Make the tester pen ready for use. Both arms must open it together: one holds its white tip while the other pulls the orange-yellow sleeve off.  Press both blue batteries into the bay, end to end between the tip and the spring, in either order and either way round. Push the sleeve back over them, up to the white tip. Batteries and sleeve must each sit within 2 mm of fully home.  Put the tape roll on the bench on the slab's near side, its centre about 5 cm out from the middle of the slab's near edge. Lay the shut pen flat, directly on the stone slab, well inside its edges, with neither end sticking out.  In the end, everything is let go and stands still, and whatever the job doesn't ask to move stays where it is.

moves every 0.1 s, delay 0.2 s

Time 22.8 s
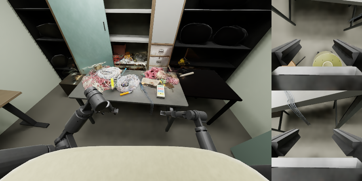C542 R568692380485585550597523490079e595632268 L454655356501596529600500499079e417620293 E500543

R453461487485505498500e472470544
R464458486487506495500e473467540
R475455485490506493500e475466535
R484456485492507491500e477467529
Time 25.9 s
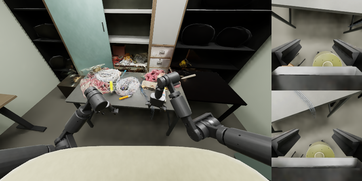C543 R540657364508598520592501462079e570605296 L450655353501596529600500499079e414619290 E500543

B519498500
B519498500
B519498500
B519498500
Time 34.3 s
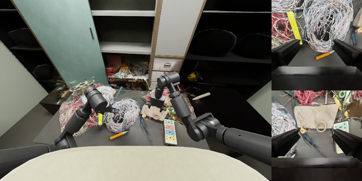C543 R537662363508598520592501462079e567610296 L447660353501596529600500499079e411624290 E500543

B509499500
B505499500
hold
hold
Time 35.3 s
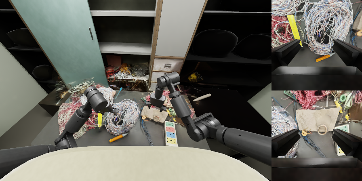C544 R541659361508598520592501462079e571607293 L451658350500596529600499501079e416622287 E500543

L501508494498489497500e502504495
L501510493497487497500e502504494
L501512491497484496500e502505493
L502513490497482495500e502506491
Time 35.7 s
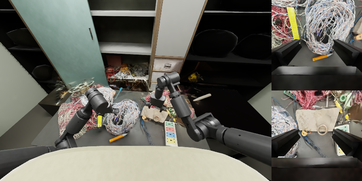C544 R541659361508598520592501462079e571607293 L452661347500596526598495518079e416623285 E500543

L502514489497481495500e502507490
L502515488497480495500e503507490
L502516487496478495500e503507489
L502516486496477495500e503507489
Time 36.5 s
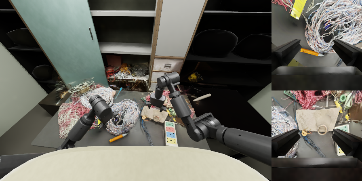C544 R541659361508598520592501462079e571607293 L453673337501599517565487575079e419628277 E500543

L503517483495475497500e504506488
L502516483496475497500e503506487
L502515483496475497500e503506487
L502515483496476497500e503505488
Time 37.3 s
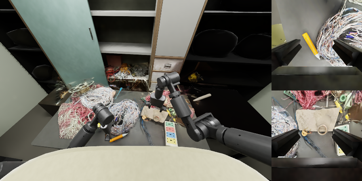C544 R541659361508598520592501462079e571607293 L455686323500600505495495600079e421633267 E500543

L501510487497483500500e502503491
L501509489497486500500e502502493
L501507490498488500500e502502493
L501506492498490500500e502502494
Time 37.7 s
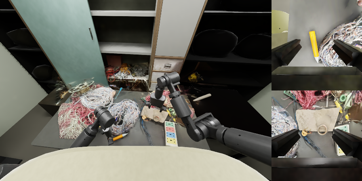C544 R541659361508598520592501462079e571607293 L456690318500600501470499595079e422634264 E500543

L501505494499493500500e501501496
L501502497499496500500e500501498
Le500500500
hold
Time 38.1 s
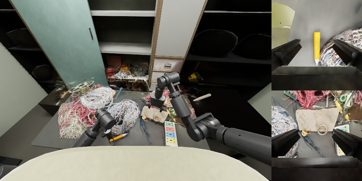C544 R541659361508598520592501462079e571608293 L456692315500600500459500591079e423635262 E500543

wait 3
R504516500499501500500e504506496
R513553497497502501500e512521487
R522580490495503502500e519531479
R521568487496503502500e517526481
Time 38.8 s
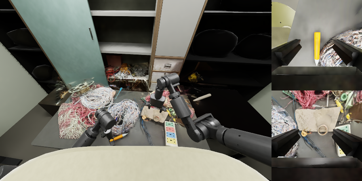C544 R543669361508598519592501461079e573611291 L456692316500600499459500591079e423635262 E500543

R510530493e508511491
R501506499
hold
hold
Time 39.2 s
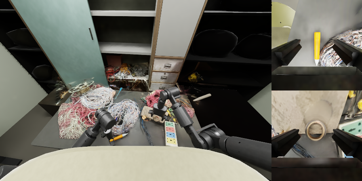C544 R549686357507599515591500458079e578618286 L456692316500600499459500591079e423635262 E500543

hold
R500504500 L500504500500501500495
R499508500 L500509500500501500495
R499508499 L500510500500500500495
R499506499 L500510499500500500490
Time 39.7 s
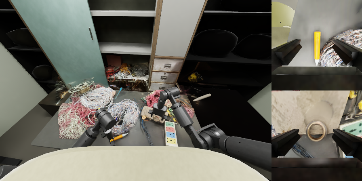C544 R548687358506599515591501459079e578618286 L457693316500600500460501591075e423635262 E500543

R499505500e505498504 L500510499500501500490e503502492
R500505500e506498504 L499510500500500500490e503502492
R501505501 L500509500500499500490
R500506500 L500509500500501500490
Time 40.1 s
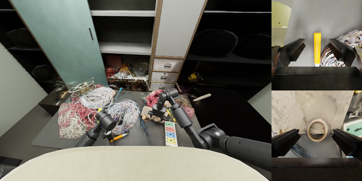C544 R547690357506599515591501458079e578618286 L456697316500600500459500591061e422635260 E500543

R500504500 L501506500500501500490
R500501500500500500495 L501502500500501499490
R500500500499500500495 L499503498500501500490
R500500500499500500495 L498499499500500500490
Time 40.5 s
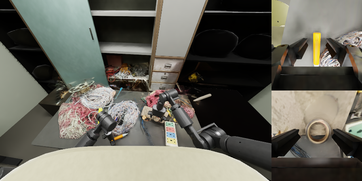C544 R548691358506599515591501458078e579618286 L457699316501600500460501592048e423636259 E500543

R500500500500500500490 L499499499500500500490
R500500500500500500490 L500500500500500500490
R500500500500500500490 L500500500500500500490
R500500500500500500490 L500500500500500500490
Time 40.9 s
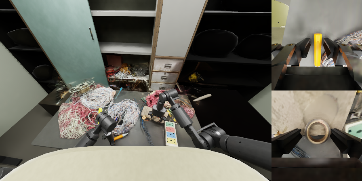C544 R548691358506599515591500458064e579618286 L456699315501600499460501592030e422636259 E500543

R500500500500500500490 L500500500500500500490
R500500500500500500490 L500500500500500500490
R500500500500500500490 L500500500500500500490
R500500500500500499495 L500500500500500500495
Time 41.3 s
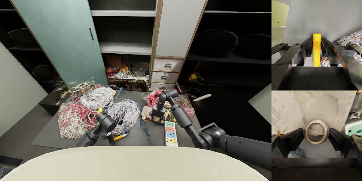C544 R548691358506599515591501458059e579618286 L456699315501600499460501592021e422636259 E500543

R500500500500500500495 L500500500500500500495
R500497500500500500495 L500500500500500500495
R500494500500500500505 L500500500500500500505
R500493500
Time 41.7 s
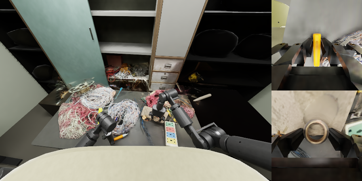C544 R548691357506599515591500458059e579618286 L456699315501600499460501592021e422636259 E500543

R500494501
R500495501e506496506
R500495501e507496506
R501496501
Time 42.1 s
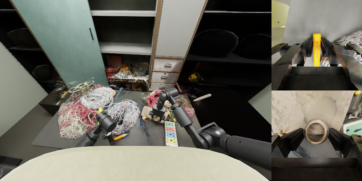C544 R547688358506599515591501458059e579617287 L456699315501600499460501592021e422636259 E500543

R500496500
R500496500
R500496501
R500497501
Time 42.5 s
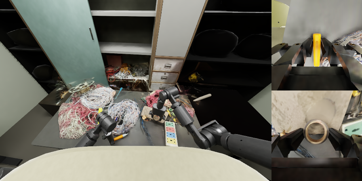C544 R547687357506599515591501458059e581617288 L456699315501600499460501592021e422636259 E500543

R500497501
R500496501
R500496500
R500496500e505497505
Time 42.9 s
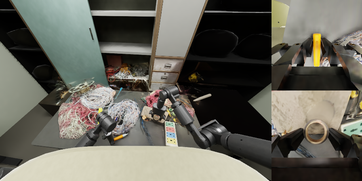C544 R548686358506599515591500458059e581616289 L456699315501600499460501592021e422636259 E500543

R500497501e506496505
R501497502
R500496500
R500498500
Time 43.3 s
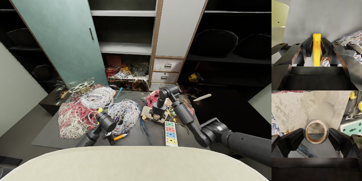C544 R547684358506599515591501459059e582615290 L456699315501600499460501592021e422636259 E500543

hold
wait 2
R486504489e491503494
R458512467e476507482
R450512462e472507480
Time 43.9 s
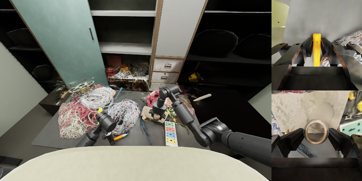C544 R546684357507599515591500458059e580616289 L456699315500600499460501592021e422636259 E500543

R473505480e484503490
R495501496
hold
hold
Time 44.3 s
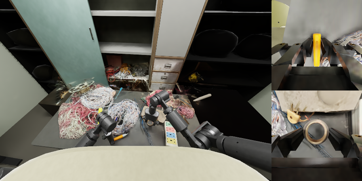C544 R533687346506599515591500459059e574618284 L456699315500600499460501592021e422636259 E500543

hold
R500506500 L501498501500501500500
R500512500 L501496501500502500500
R501514500 L501495501
R501511500 L501496502500502500500
R501512499 L501498502500507500500
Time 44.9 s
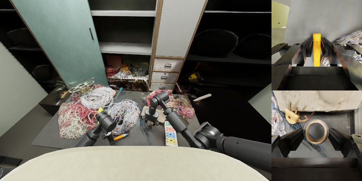C544 R533691347506599515591501459059e574618284 L456698315500600499461501592021e422636260 E500543

R501514499e507500503 L501499501500510500500
R501514500e508499504 L500499500500511500500
R501510501 L500500501500514500500
R500509500 L499500502500516500500
